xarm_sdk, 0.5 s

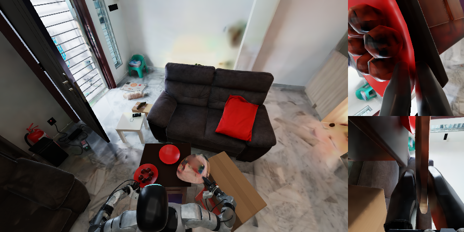R 226 -276 835, 83 54 -14, 12 7 99, 11. L 244 179 778, 54 -45 -71, -55 44 -71, 7. Camera -117 -65 1808, 70 -4 -71, -8 -100 -2
right.set_servo_cartesian([226.0, -276.0, 834.7, 97.9, -0.6, 123.1])
right.set_gripper_position(123)
left.set_servo_cartesian([244.1, 178.7, 778.4, -135.0, -0.7, -129.2])
left.set_gripper_position(72)

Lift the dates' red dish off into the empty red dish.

right.set_servo_cartesian([264.3, -244.2, 895.5, 96.7, -14.5, 120.9])
right.set_gripper_position(0)
left.set_servo_cartesian([236.8, 183.4, 804.9, -135.6, -0.3, -139.1])
left.set_gripper_position(0)
